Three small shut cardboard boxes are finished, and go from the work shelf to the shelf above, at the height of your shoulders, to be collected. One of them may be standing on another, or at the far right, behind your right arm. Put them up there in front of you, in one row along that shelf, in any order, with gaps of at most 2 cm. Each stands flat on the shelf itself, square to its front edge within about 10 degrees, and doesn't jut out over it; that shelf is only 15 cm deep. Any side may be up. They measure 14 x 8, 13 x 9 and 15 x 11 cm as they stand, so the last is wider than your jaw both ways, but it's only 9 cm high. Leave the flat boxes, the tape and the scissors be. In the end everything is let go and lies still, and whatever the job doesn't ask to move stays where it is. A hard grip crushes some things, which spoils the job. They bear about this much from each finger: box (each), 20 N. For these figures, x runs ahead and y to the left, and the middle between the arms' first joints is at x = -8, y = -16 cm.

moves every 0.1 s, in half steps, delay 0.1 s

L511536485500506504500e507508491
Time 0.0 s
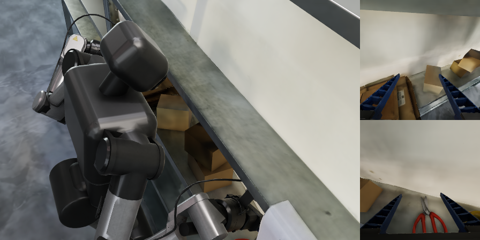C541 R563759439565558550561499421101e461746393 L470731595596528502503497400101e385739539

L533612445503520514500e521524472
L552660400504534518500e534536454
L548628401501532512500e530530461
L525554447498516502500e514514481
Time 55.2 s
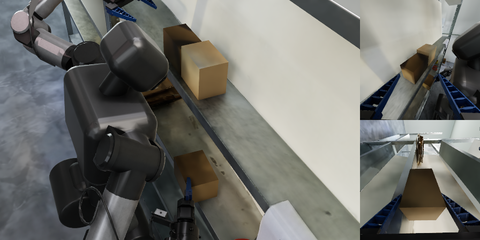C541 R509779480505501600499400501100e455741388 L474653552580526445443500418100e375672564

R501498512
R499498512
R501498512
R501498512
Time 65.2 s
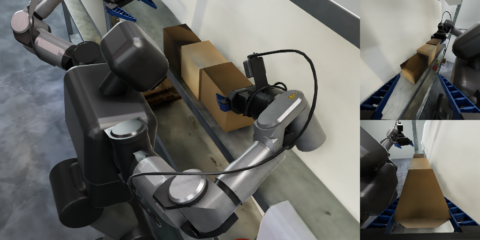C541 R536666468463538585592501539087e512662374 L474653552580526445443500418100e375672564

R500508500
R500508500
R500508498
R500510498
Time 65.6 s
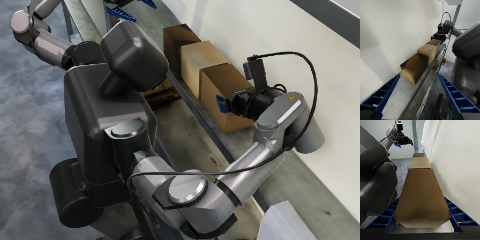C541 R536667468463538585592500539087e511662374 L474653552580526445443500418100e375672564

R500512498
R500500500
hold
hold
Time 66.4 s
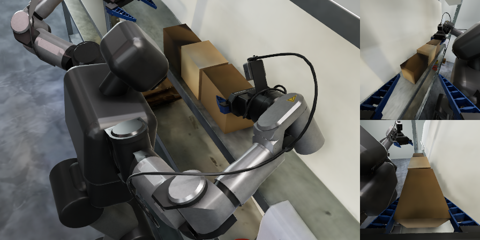C541 R536667468464538585592500539089e511662374 L474653552580526445443500418100e375672564

R500502500500500500509
hold
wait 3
R500478500
R500458500
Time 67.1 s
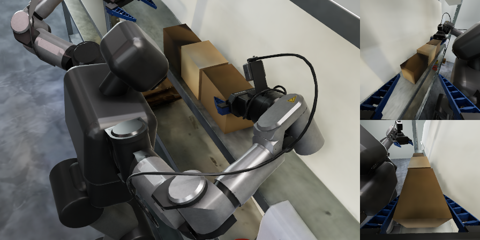C541 R536667468464538585592501539100e511662374 L474653552580526445443500418100e375672564

R498434500506504501500
R496420500512508503500
R496448498510506501500
R500482498
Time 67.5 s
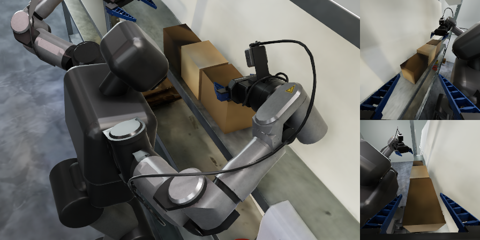C541 R535655468465533588593501536100e512661375 L474653552580526445443500418100e375672564

hold
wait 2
R500498496e496500496
R492494481498508498500e476500484
R484488463498518496500e448504467
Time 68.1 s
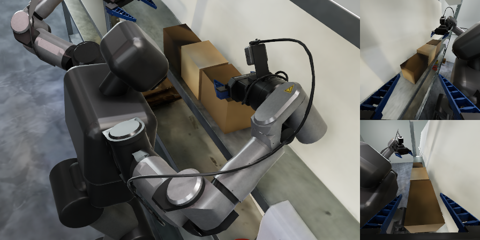C541 R535654467467533588594501535100e510662373 L474653552580526445443500418100e375672564

R477484448499526494500e425510453
R470488439502530496500e409520449
R465492435502534496500e397532450
R463498435504536498500e391542456
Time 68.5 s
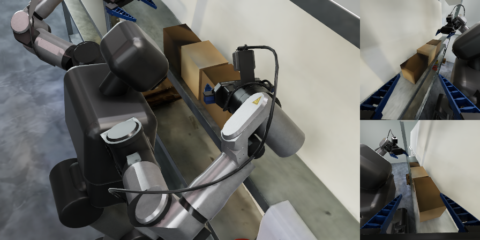C541 R530651456485534593599499516100e495665365 L474653552580526445443500418100e375672564

R462502439508534499500e392552466
R465506449510532499500e403558475
R472510461510528501500e418556486
R477510470508520501500e439546494
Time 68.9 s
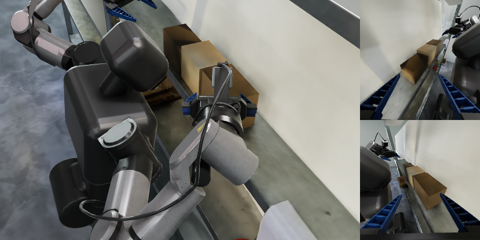C541 R523652445507529596600499493100e475674359 L474653552580526445443500418100e375672564

R486508483504512502500e464528498
R495502494e486512499
hold
hold
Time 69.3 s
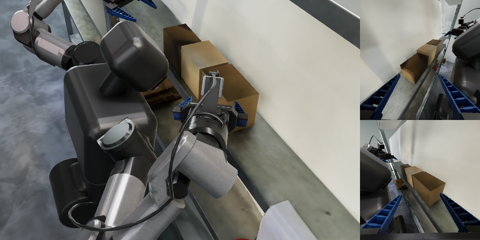C541 R521653442514526595599501485100e468679358 L474653552580526445443500418100e375672564

hold
hold
hold
hold
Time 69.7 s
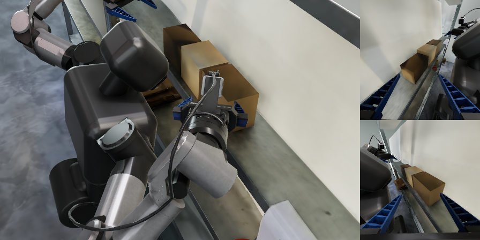C541 R521653442514526595599500485100e468679358 L474653552580526445443500418100e375672564

hold
hold
hold
hold
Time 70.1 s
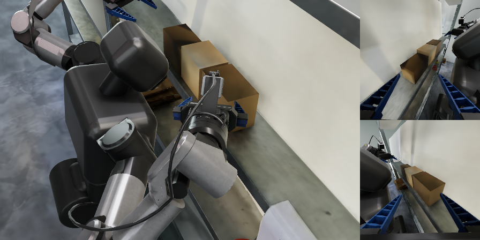C541 R521653442514526595599500485100e468679358 L474653552580526445443500418100e375672564

hold
hold
hold
hold
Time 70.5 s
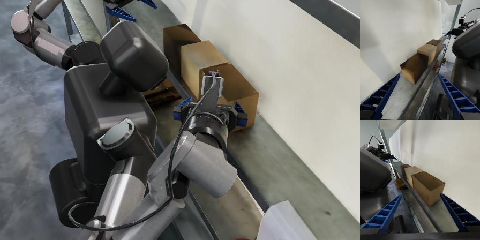C541 R521653442514526595599500485100e468679358 L474653552580526445443500418100e375672564

done
